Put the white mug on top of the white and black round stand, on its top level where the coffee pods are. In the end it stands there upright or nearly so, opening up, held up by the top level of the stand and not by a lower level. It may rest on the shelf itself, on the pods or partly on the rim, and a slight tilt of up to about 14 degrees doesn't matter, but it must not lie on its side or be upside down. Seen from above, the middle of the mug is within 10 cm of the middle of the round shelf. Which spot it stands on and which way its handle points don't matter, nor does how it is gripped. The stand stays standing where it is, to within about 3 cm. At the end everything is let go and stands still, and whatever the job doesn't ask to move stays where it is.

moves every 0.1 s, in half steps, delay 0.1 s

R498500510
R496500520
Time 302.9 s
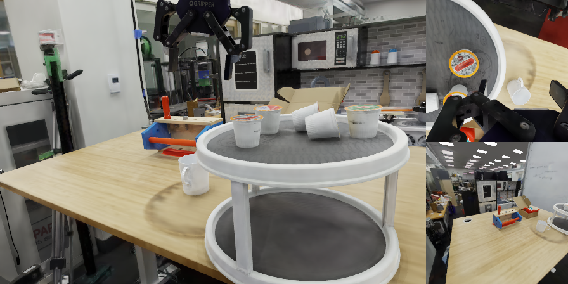C516 R493508371483598511407480530088e412416292

R490502548497500497500
R487504575496500493500
R485508596495502491500
R485514607495502491500
R486522606495504491500
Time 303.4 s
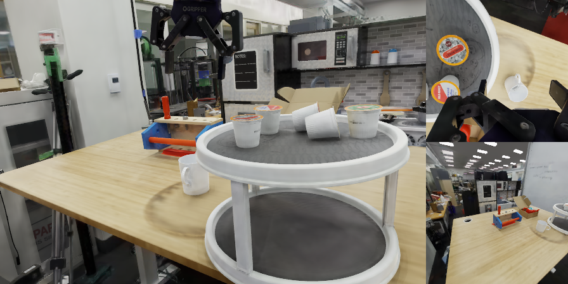C516 R490509380486599509406484529088e413416295

R490526604496504493500
R492534600495504494500
R492538597495504494500
R492546595495504494500
R491552593496504493500
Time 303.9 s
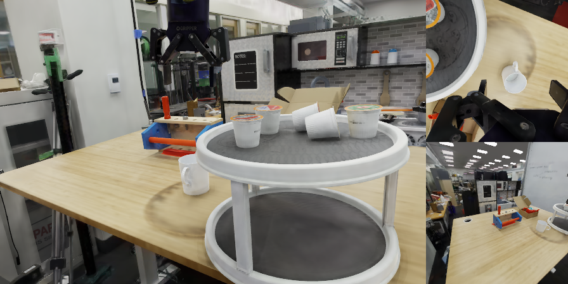C516 R487515397491599505405490529088e417415306

R492560589496504493500
R493566583496504493500
R494574576496504493500
R496578572496504493500
R498578562495502494500
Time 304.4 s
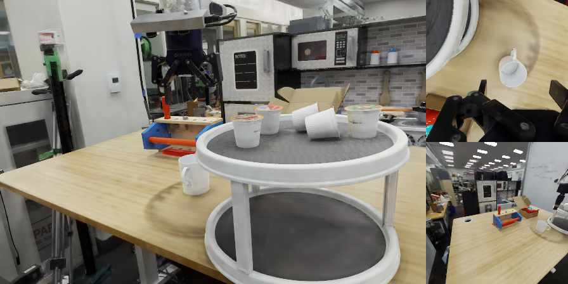C516 R484526411496600503405495529088e421415318

R501572551495502494500
R503560541496502493500
R506540530497502494500
R506532524
R505526520
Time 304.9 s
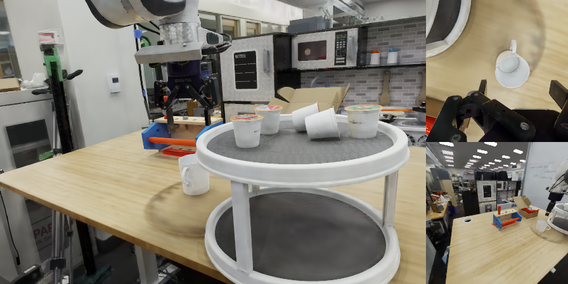C516 R483538418498600500404498529088e425418329

R505524517
R502524517
R502522517
R502520517
R502520517
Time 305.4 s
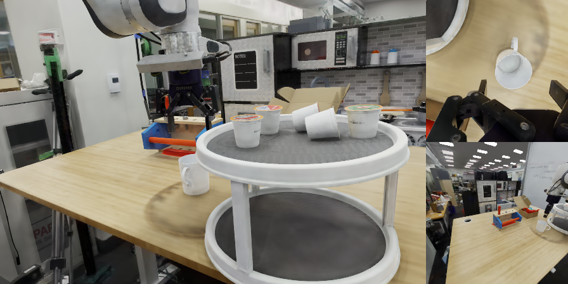C516 R483542419499600500404499529088e426419332

R502520517
R501516516
R501510513
R500506511
R500502511
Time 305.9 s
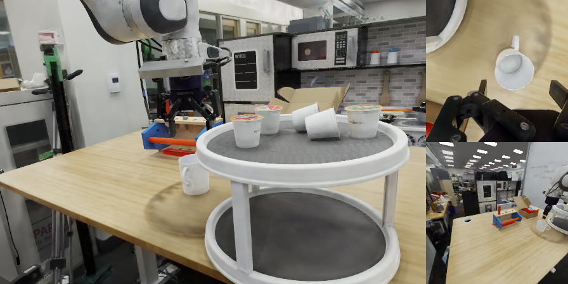C516 R483545420499600500404499529088e427420334

R500502511
R500502511
R500502508
R500502506
hold
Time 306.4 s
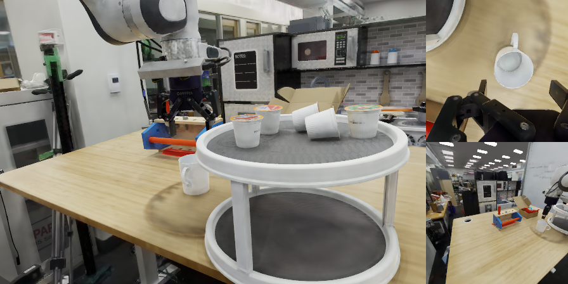C516 R483545421499600500405499530088e427420335

hold
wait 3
R499520499
R499540499
R497564497
R496574496
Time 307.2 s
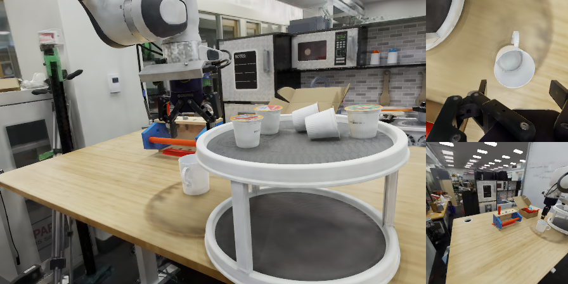C516 R484547422500600500405500530088e427421337

R493572495
R495552494
R496540496
R496530496
R496526496
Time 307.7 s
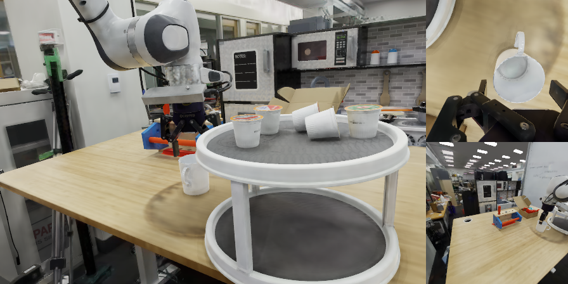C516 R484559422500600499405501531088e430424343

R495524494
R495524494
R496524493
R496524493
R496522493
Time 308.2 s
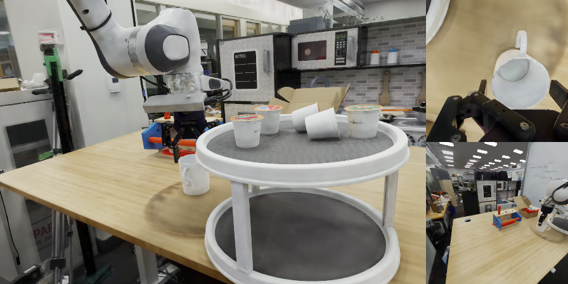C516 R483563422500600499405501532088e431425345

R496516493
R495510491
R496504493
R496502493
R496500493
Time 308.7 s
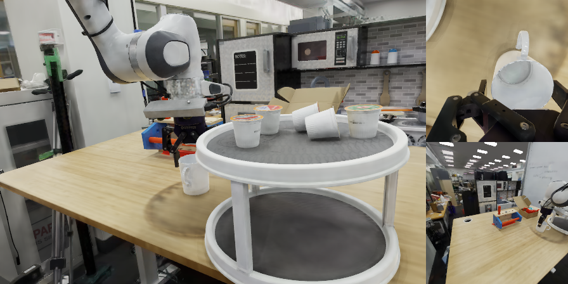C516 R483565422500600499405501532088e431426347

R496500493
R496500493
R496500493
R497498494
R497496497
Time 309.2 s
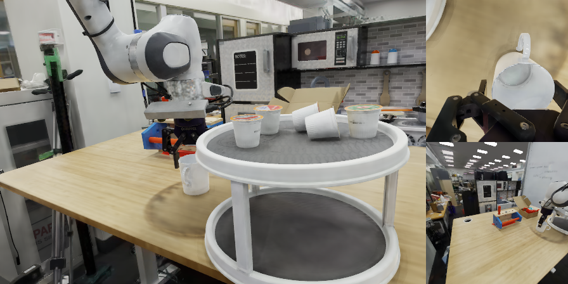C516 R483566422500600500405500530088e431426347

R497494497
R499494499
R499494499
R499496499
hold
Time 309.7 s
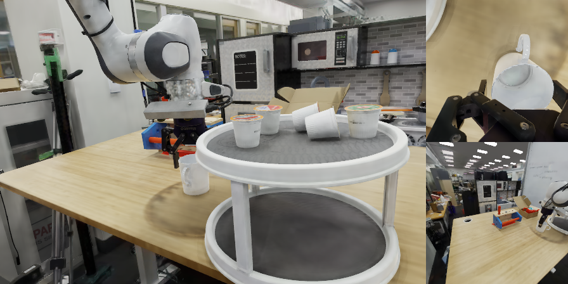C516 R483565421500600500405499530088e431426346

hold
hold
hold
hold
R500500500499502499460
R500500500499502499460
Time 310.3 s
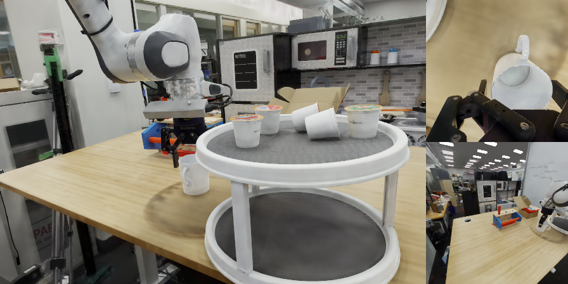C516 R483565421499600500405499530087e431426346

R500500500499502499460
R500500500499502499460
R500502500499502499460
R500502500499502499460
R501500501499502499460
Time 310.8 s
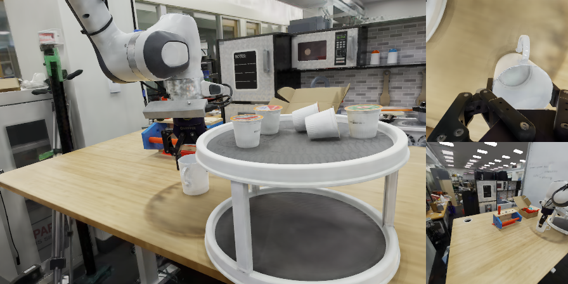C516 R483565421499600500405499530072e431426346

hold
hold
hold
hold
hold
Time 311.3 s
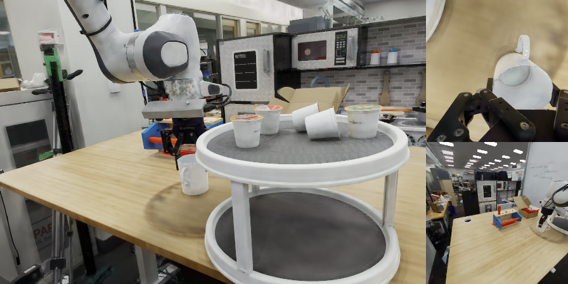C516 R482565421500600500405500531072e431426346

hold
R504500499
hold
R504476499
R503452497
R505414490
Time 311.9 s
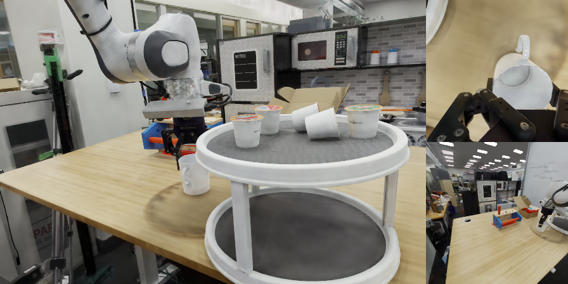C516 R484564421501600500405501531072e430424344

R504380480
R507356469
R507348461
R510350452
R512356448
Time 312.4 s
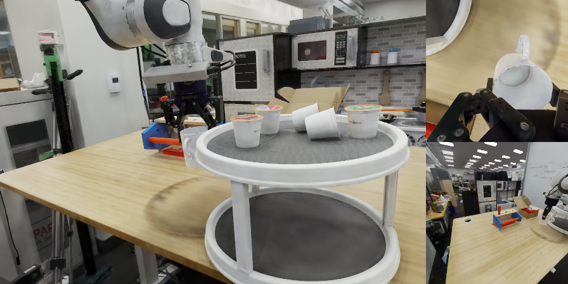C516 R487545419501600500405501531072e427420334

R516362441
R521366440
R525370433
R530374429
R533384423500494503490
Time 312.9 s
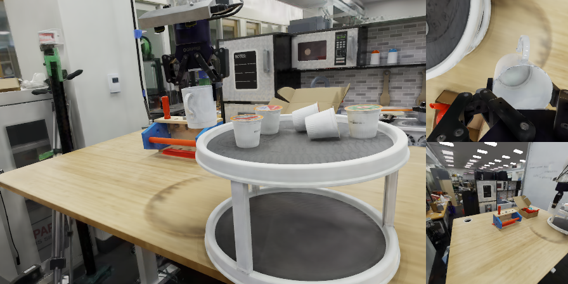C516 R492520409501600500406501533072e422416318

R537392419500492503490
R537410422500492503490
R534426425500492503490
R534442428500492503490
R534452428498492504490
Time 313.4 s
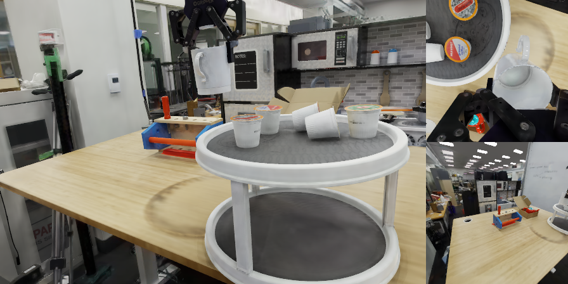C516 R500503395501600500406501534072e419415307

R535460426498492504490
R540466425500492503490
R541472424500492503490
R540478422500492503490
R538484421500492503490
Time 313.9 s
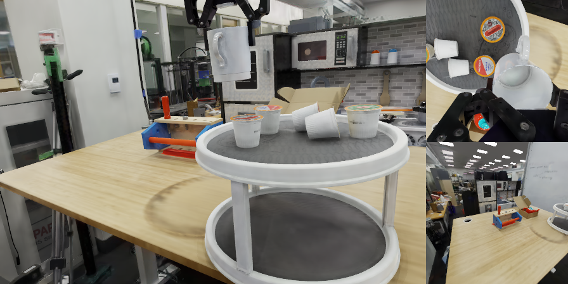C516 R508497381501600500406501534072e417415302

R540488422500492503490
R540492422501492501490
R540496422501492501490
R538502424500492500490
R538508424500492500490
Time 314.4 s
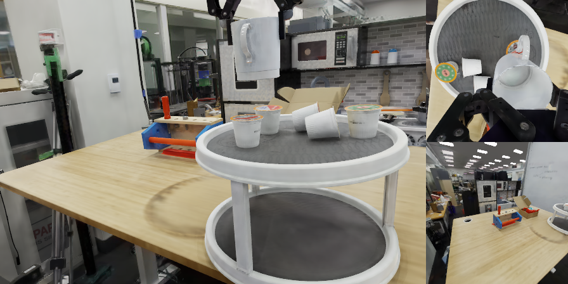C516 R517497366500600500406500534072e417415300

R523506448501492501490
R521512456501492501490
R520516463501490501490
R521520464501490499490
R518518475501492499490
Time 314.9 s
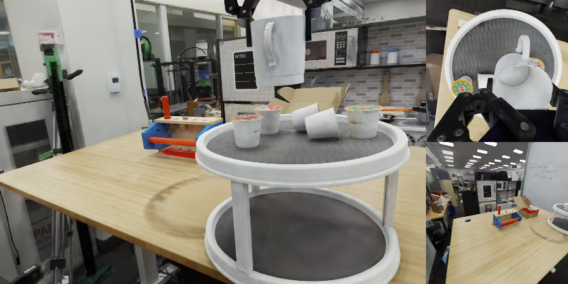C516 R522499354499600499406499534072e417415298

R519520482503492497490
R517522489503492497490
R519522491503492497490
R517522492503492497490
R517520492503492497490
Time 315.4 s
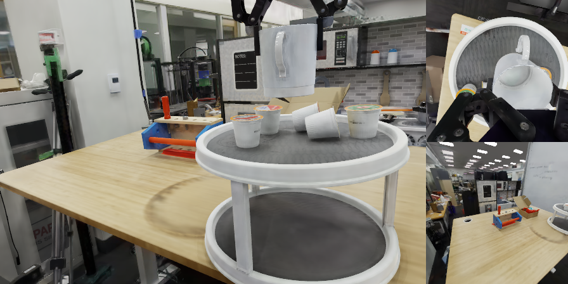C516 R524502350499600499406499533072e418415298

R516518494503492497490
R516518494503494497490
R516516496503494497490
R514512498503494497490
R513508502503492497490
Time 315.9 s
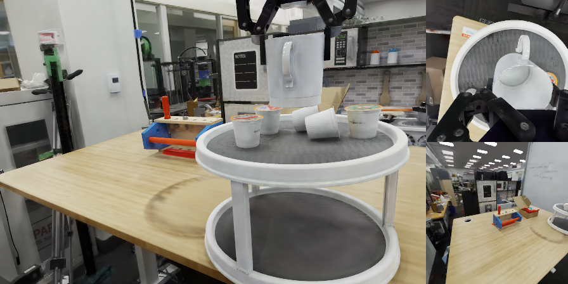C516 R525505348498600499406499534072e419415299

R510504505503492497490
R510502505504492496490
R508502506504492496490
R508502506504494496490
R505502506503494497490
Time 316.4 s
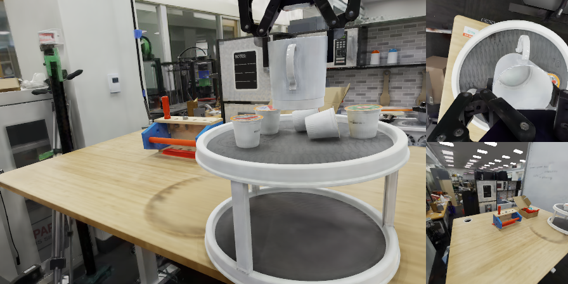C516 R526505347499600499405500532072e419415299

R503502506
R500500506
R498500507
R497500506
R497500506
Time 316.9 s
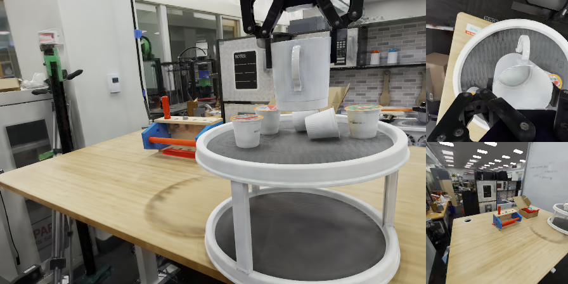C516 R527505348500600499405501530072e419415299

hold
hold
hold
hold
hold
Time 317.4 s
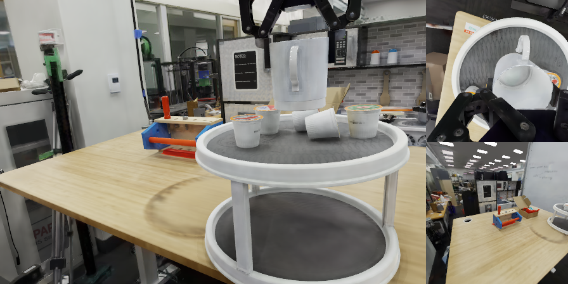C516 R527505348500600500405500530072e419415300

R501516499
R501532499
R501550499
R501556499
R501552499
R501536499
R501528499
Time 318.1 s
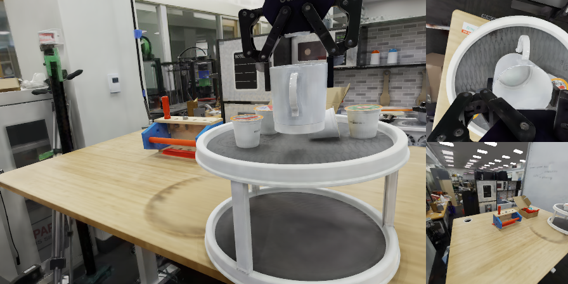C516 R526514348500600500405500530072e420415301

R503522497
R502522496
R502522496
R502522496
R502520496
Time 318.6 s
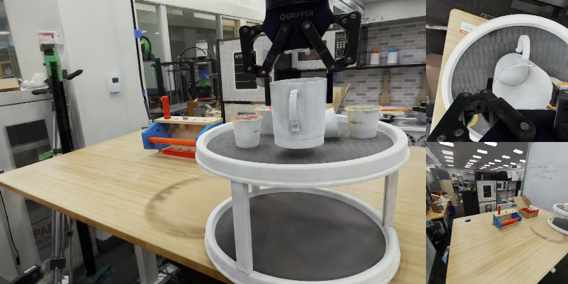C516 R526518348500600499405500530072e421415303

R503520497
R503514497
R503508497
R503502497
hold
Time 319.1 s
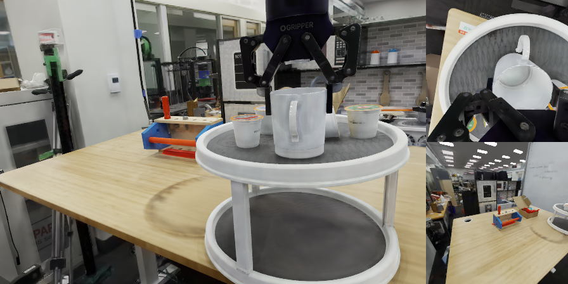C516 R526521348500600499405500530072e422415304

hold
hold
hold
R498498504
R498498504
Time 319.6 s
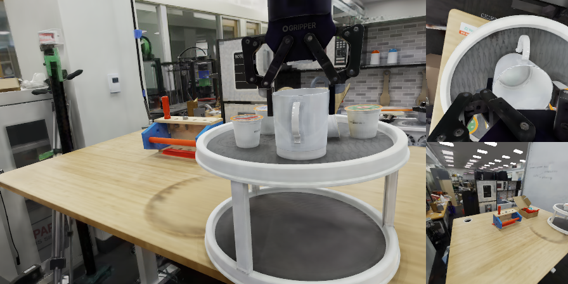C516 R527521348500600500405500530072e422415303

hold
hold
hold
R500498500500502500517
R500498500500502500517
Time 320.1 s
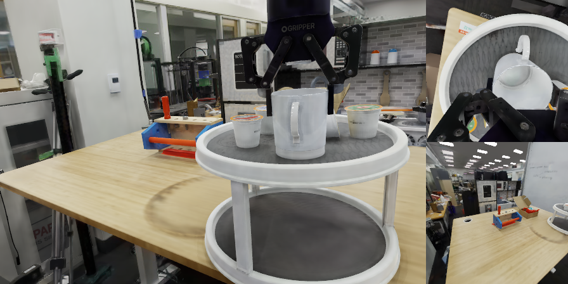C516 R527521348500600500405500530072e422415303

R500498500500502500517
R500498500500502500512
hold
hold
hold
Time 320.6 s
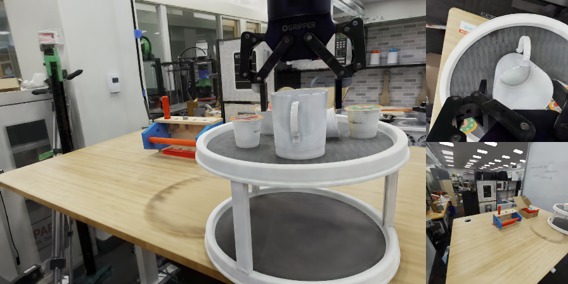C516 R527521348500600500405500530088e422415303

hold
hold
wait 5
R499488499
R499476499
R499456499
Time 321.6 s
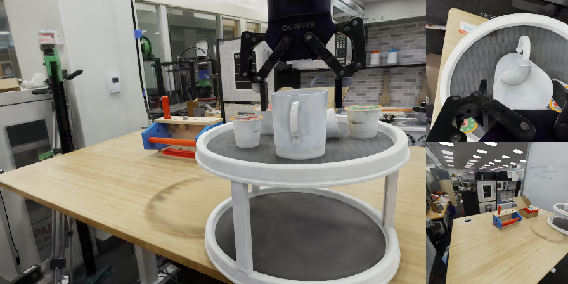C516 R527520348500600500405500531088e422415303

R496438498
R494418497
R493406495
R493416495
R495430494
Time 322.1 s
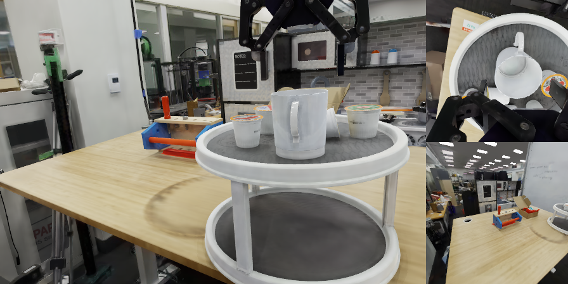C516 R527509349500600502405500531088e420415300

R495460494493498501500
R496480493493498501500
R496494493491498503500
R496500493491498503500
R496500493493498501500
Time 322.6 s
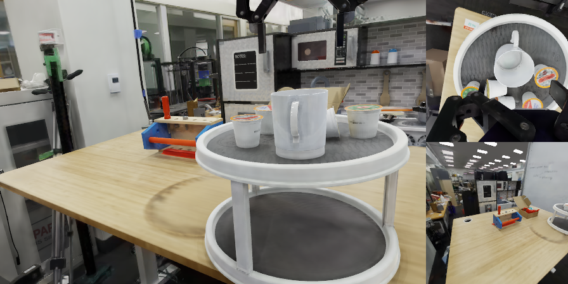C516 R527502349500600503405499531088e418415298

R499498493493498501500
R500498494492498500500
R502498496494500500500
R503500497
R503502497
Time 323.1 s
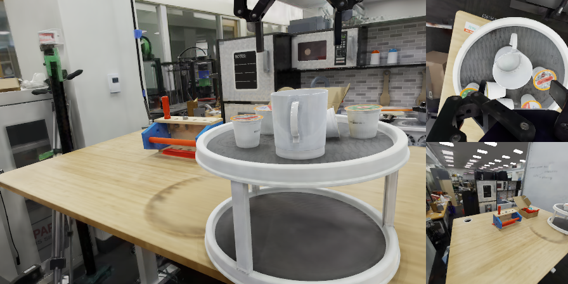C516 R526502349500600501405500530088e418415299

R504504496
R503504497
R503502497
hold
hold
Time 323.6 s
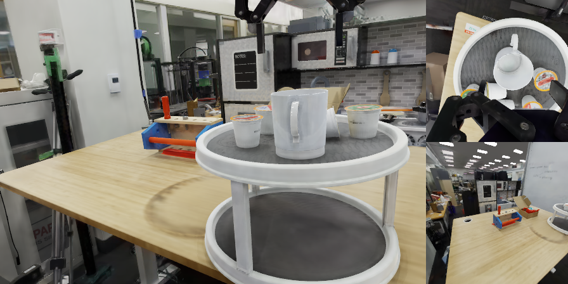C516 R527502348500600500405500531088e418415299

hold
hold
hold
hold
hold
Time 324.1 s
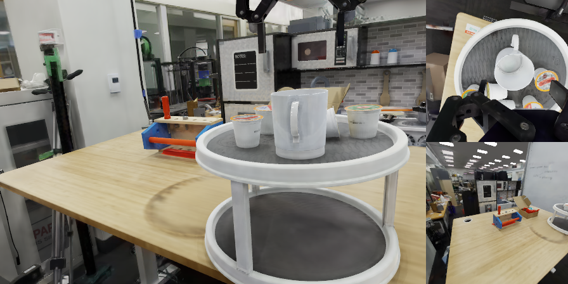C516 R527502348500600500405500531088e418415299

hold
hold
hold
hold
hold
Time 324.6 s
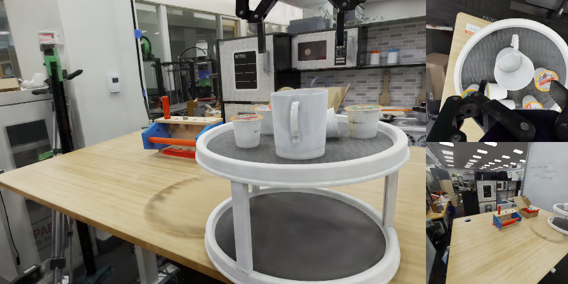C516 R527502348500600500405500531088e418415299

hold
hold
hold
hold
hold
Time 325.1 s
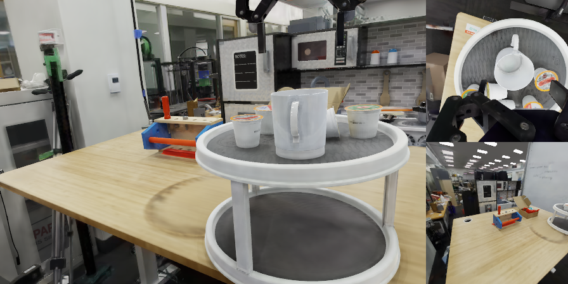C516 R527502348500600500405500531088e418415299

done
